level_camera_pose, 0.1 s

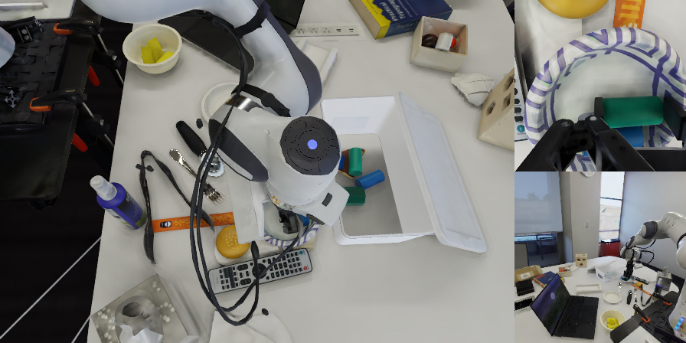R 52 652 250, -4 98 17, -20 -17 96, 59. Camera 689, 0 89 45, 100 0 0
R513663312496598517480483596059

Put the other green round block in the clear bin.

R512658312496598517480482596020
